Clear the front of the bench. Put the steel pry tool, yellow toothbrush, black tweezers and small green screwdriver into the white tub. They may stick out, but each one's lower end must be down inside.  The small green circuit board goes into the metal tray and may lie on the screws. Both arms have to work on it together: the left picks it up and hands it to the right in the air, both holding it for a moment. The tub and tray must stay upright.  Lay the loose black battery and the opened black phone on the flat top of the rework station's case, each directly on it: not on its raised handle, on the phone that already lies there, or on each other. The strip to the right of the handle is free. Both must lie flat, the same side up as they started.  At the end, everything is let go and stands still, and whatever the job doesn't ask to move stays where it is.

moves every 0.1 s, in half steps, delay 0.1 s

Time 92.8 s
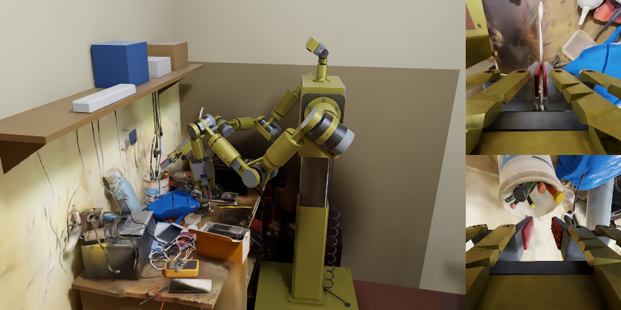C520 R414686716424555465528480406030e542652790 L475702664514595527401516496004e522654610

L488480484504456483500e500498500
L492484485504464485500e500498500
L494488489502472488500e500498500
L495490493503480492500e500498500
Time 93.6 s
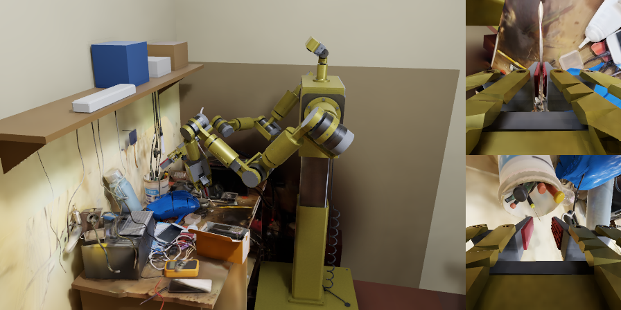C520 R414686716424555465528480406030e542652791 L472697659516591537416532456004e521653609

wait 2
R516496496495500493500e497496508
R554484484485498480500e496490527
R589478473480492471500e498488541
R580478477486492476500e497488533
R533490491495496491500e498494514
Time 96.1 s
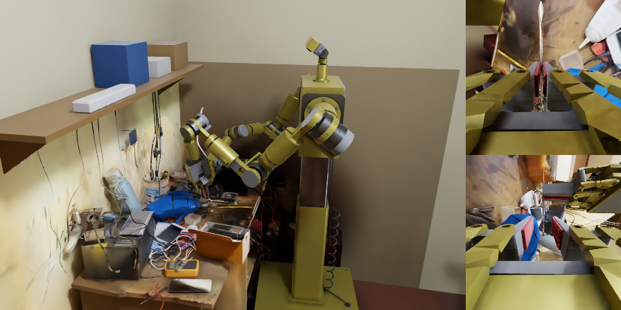C520 R466692676463541416484409463030e554662801 L472697659516591537416533456004e521653609

hold
R499502496500500500496
R497504490
R497504490
R497502492e512518472
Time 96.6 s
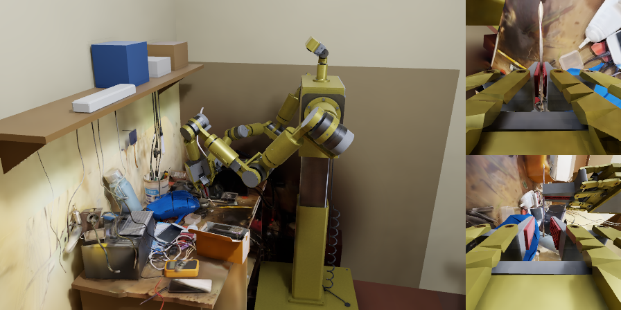C520 R466692675464540416484409463026e554662800 L472697659516591537416533456004e521653609

R497502492500500500495e516520467
R499500490498500498495
R497500492
R497502494
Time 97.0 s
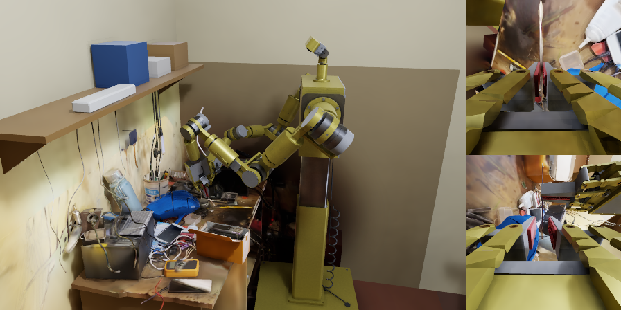C520 R465693673464540416484408463020e556665796 L472697659516591537416533456004e521653609

R497502494e507510481
R497502496e509512480
R497498494500500500496
R499500494
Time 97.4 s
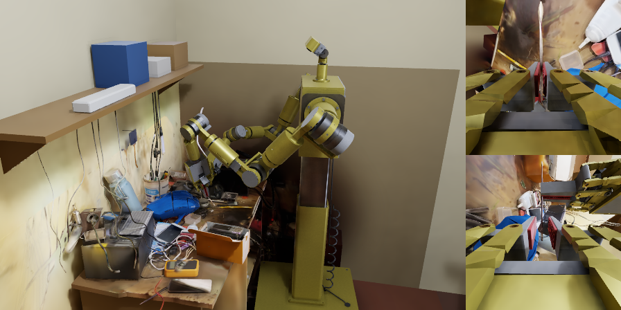C520 R464693672464540416484408463019e556666793 L472697659516591537416533456004e521653609

R499500494
R499502496
R497502496
R497502496e504506487
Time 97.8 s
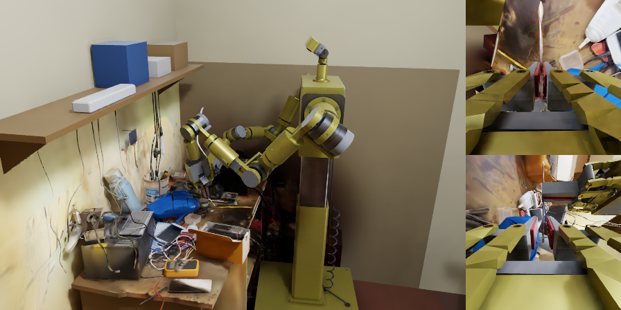C520 R464694672464541416484409463015e556666792 L472697659516591537416533456004e521653609

R497502496e506506487
R497498496
R499500496500500500496
hold
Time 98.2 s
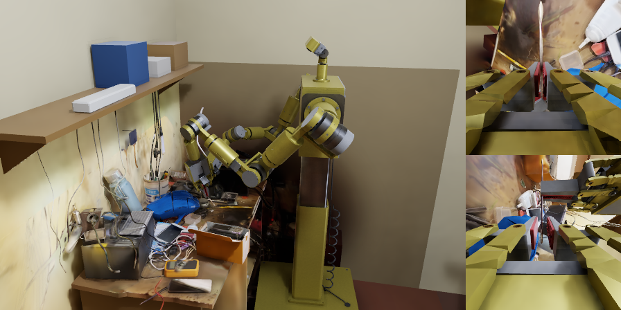C520 R464694671464540416485409463015e556666790 L472697659516591537416533456004e521653609

R497500496
R497502494
hold
hold
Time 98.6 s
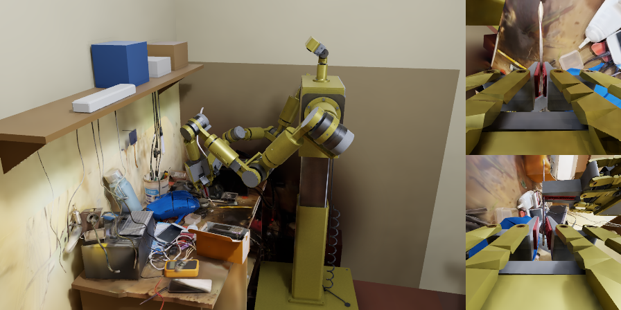C520 R464695670464541416484409462011e556666790 L472697659516591537416533456004e521653609

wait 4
R500500500500500500495
R500500500500500500495
R500500500500500500495
hold
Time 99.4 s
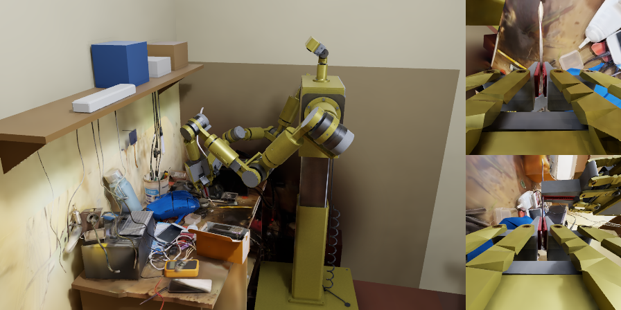C520 R464694670464541416484409463003e556666790 L472697659516591537416533456004e521653609

hold
hold
R500500500500500500506
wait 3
L500500500500500500540
L500500502500500500540
L500500500500500500540
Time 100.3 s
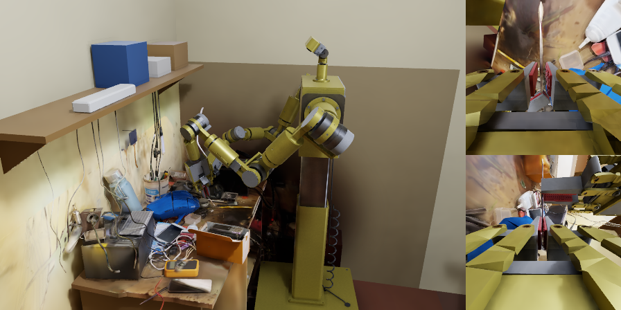C520 R464694670464541416484409463002e556666790 L472697659516591537416533456013e521653609

L500500500500500500529
L500500500500500500517
L500500500500500500508
hold
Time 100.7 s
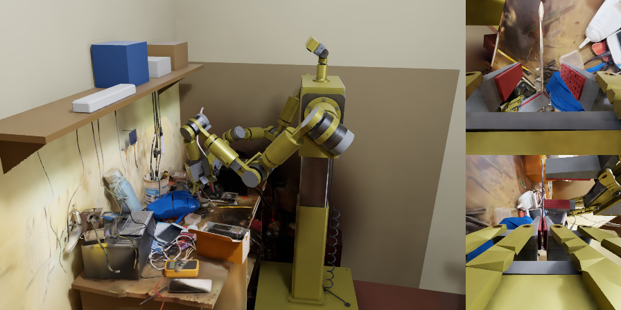C520 R464694670464541416484409463002e556666790 L472696659516591537416533456059e521653610

hold
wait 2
L497492496
L497484494
L497484494
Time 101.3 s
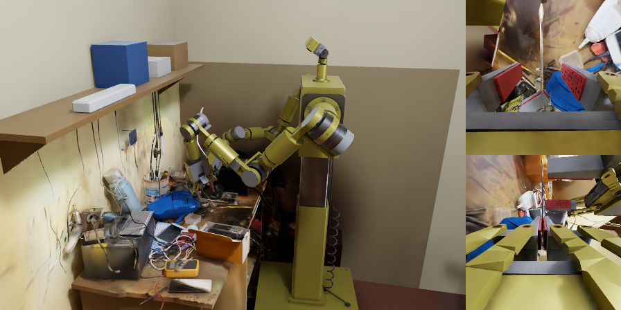C520 R464694670464541416484409463002e556666789 L472695659516591537416533456060e521652610

L497484494
L497486494
L497490496
R501490506 L497484494e498488512
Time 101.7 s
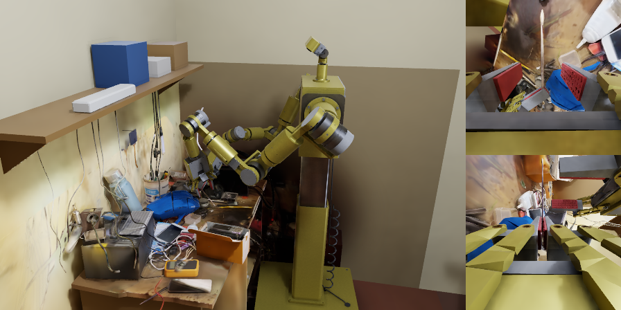C520 R464694670464541416484409463002e556666789 L472693658516591537416533456060e520651610

R502482512 L495476491e494484515
R502480514 L495474493
R502480514 L495474491
R499488508 L495484495
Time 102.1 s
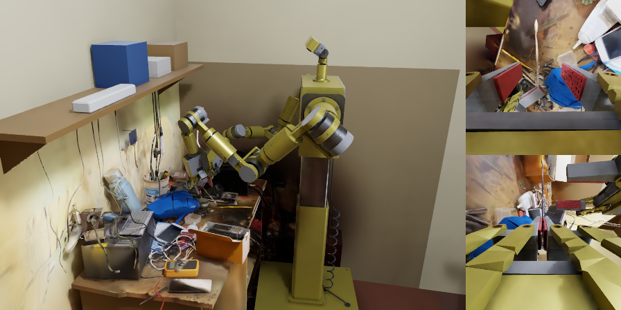C520 R464692672464541416484409463002e556666791 L471688655516591537417533456060e519649611

R498496502 L498496498
hold
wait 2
R475488526510498515500e490490512
R412452589542494551500e459456536
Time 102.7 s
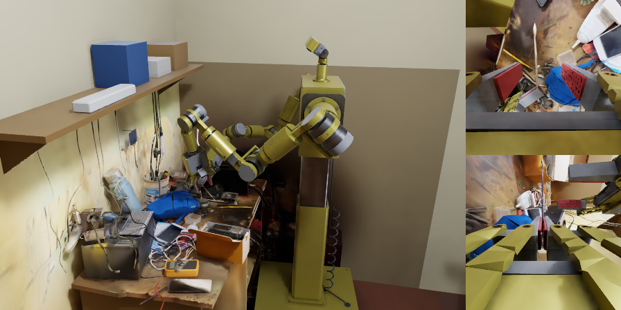C520 R463690674464541416486409461002e555664793 L471686655516591537416533456060e518648611

R345396663572492583500e428414561
R313336708588494597500e421388572
R339314701583500583500e438390563
R400358637554504553500e463422542
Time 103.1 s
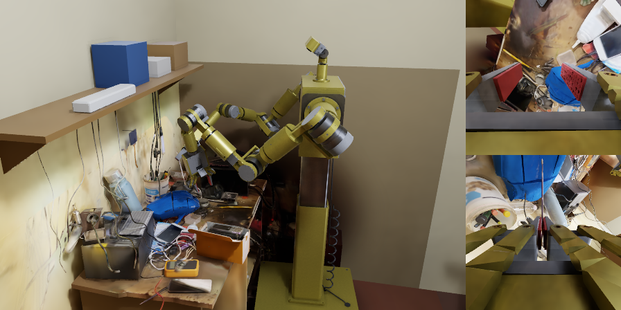C520 R432665709439552441534450420002e543649804 L471686655516591537416533456060e518648611

R463436552519502522500e486468518
R495490509
hold
hold
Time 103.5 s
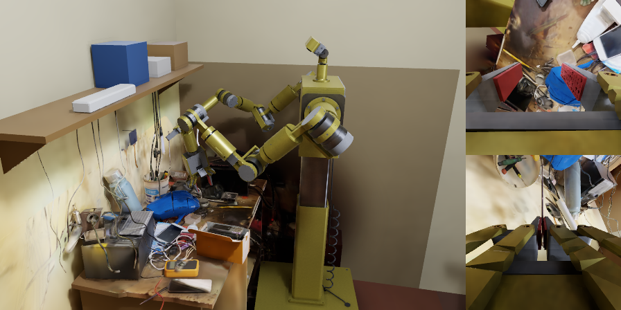C520 R423651721429550450540470413002e539640808 L471686655516591537416533456060e518648611

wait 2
R484502512516498510500e497498494
R452508535544494528500e494500483
R450508535547494530500e493502481
R480502513522498513500e499502490
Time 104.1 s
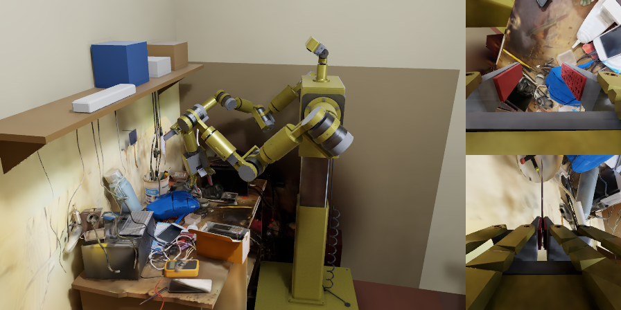C520 R418652725425550457544489411002e539640807 L471686655516591537416533456060e518648611

hold
hold
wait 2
R498512500
R496524501
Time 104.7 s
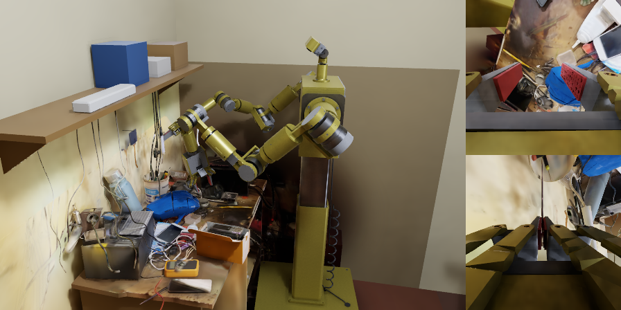C520 R415653727422549461545501411002e538640806 L471686655516591537416533456060e518648611

R496526499
R498528498
R498528498
R498518500
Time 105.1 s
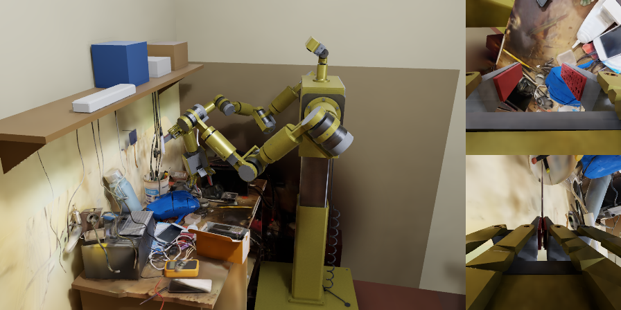C520 R414658727422549461545501411002e539642805 L471686655516591537416533456060e518648611

R500518500
R498524498e511520490
R498530498e510522488
R498528498
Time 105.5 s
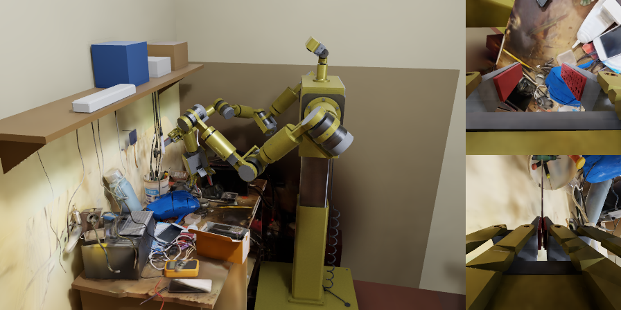C520 R414663727422549461545501411002e541645804 L471686655516591537416533456060e518648611

R498528500
R498528500
R498528498
R500526498
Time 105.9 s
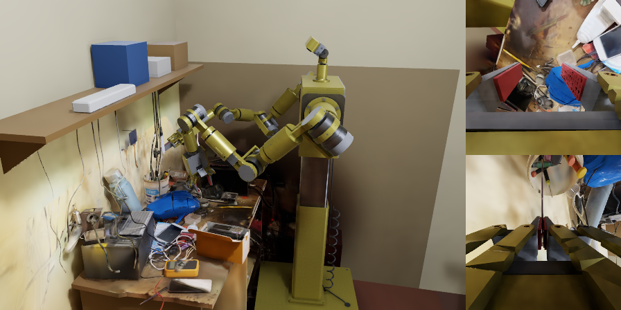C520 R413669727422549461545501411002e542648803 L471686655516591537416533456060e518648611

R500528498
R498528500
R498528498
R498528498
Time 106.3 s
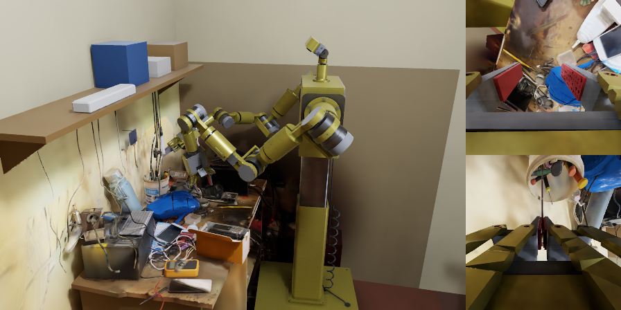C520 R413674726422549461545501411002e543650802 L471686655516591537416533456060e518648611

R498530498
R498528500
R498528498
R498528498
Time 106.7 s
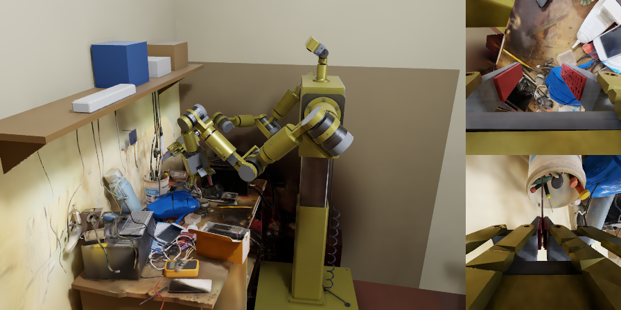C520 R412680726422549461545501411002e545652800 L471686655516591537416533456060e518648611

R500528498
R500528500
R498528500
R498526498
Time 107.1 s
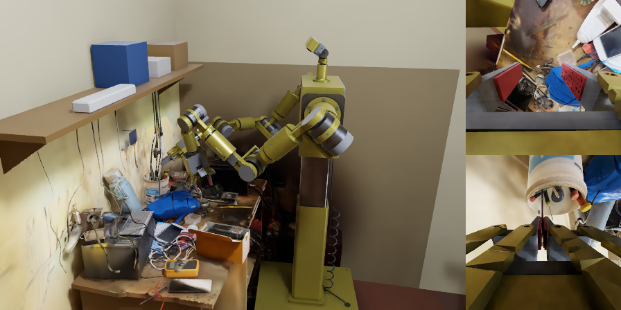C520 R412686726422549461545501411002e546654799 L471686655516591537416533456060e518648611

R500520498
R498514500
R498514500
R500514500
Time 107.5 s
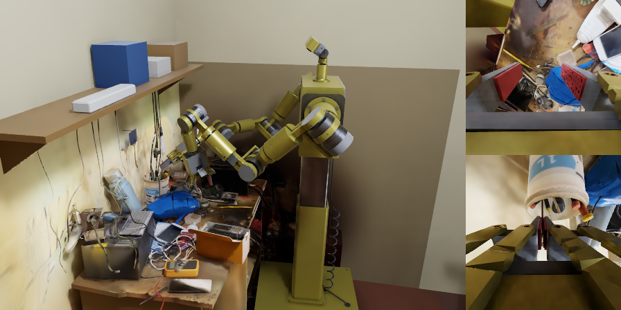C520 R412690726422549461545501411002e546655798 L471686655516591537416533456060e518648611

R502508500500500500514
R500500500500500500513
R502496502500500500510
R507494503
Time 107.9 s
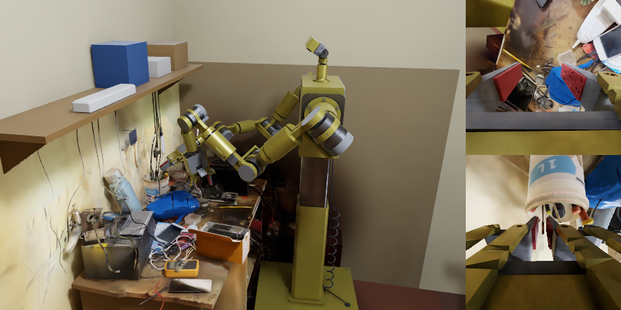C520 R412692726422550461545501411013e547656798 L471686655516591537416533456060e518648611

R511486505
R513480508
R513478508
R513480506
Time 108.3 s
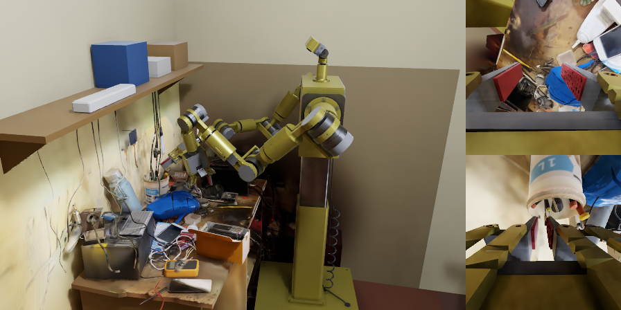C520 R414688727422549461545501411014e548656800 L471686655516591537416533456060e518648611

R513480506500500500517
R513478506500500500517
R513476506500500502512
R513476506
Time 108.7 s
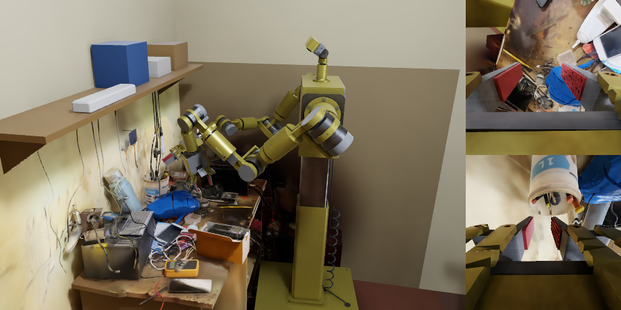C520 R416684728422549461545501411028e549656803 L471686655516591537416533456060e518648611

R507488505
R502496502
hold
hold
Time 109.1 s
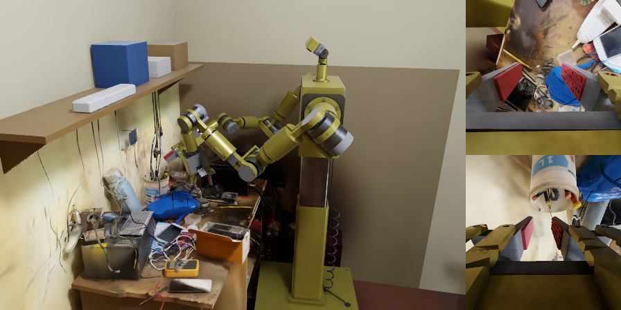C520 R418681729422549461545501411030e549656804 L471686655516591537416533456060e518648611

hold
R500502500502498500500e498498500
R506502497508496501500e497498496
R511502492516492502500e496500488
R516500488522488501500e493502481
R520500485529486502500e493502477
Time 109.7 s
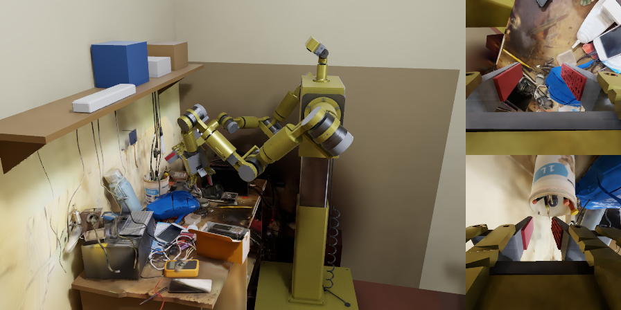C520 R420683729423552463549510413030e549656803 L471686655516591537416533456060e518648611

R526500482533482503500e492502473
R534498481536478501500e494502469
R538496483540474500500e491500465
R540496484543472502500e493500465
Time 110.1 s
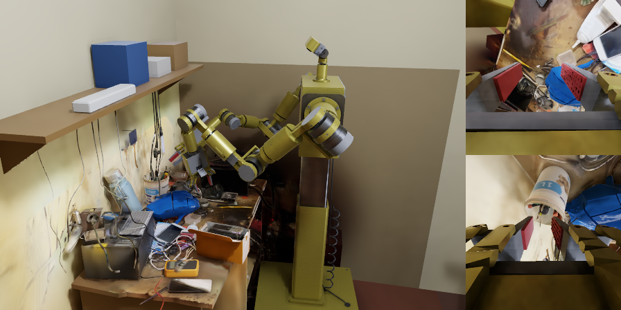C520 R427684726428562467561533428030e548657797 L471686655516591537416533456060e518648611

R544494486540470500500e493500465
R549494487540470498500e495500462
R549492489538468499500e495500462
R549490491536466499500e495500466
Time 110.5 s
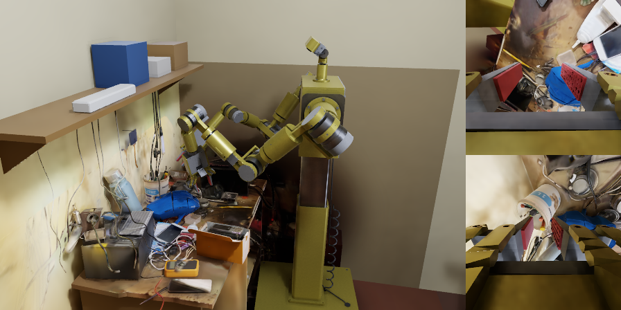C520 R437683724435572473574551457030e546657789 L471686655516591537416533456060e518648611

R548492497534470497500e496498468
R546492496528472498500e496498470
R542492496524474497500e499498476
R534492499520478497500e497496478
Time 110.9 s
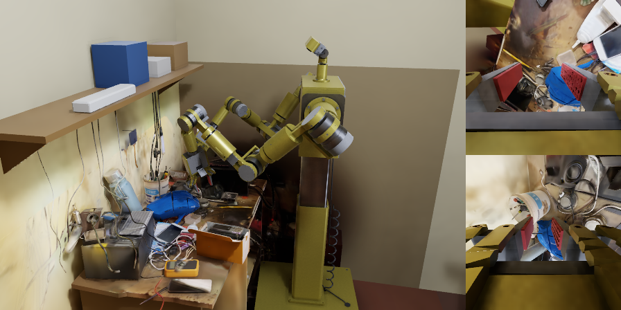C520 R447681723442579478582557489030e545656782 L471686655516591537416533456060e518648611

R522492499514484498500e498498484
R514498498508492499500e499498490
R506498497e500500498
hold
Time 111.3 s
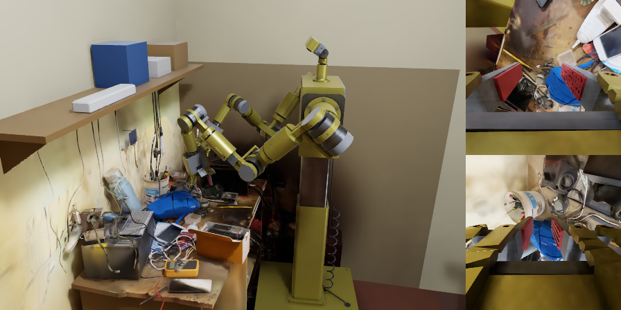C520 R451680723445581480583556501030e545656779 L471686655516591537416533456060e518648611

hold
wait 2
R504506497502496500500e500502500
R515520492508490497500e503504495
R532536481514482496500e508510489
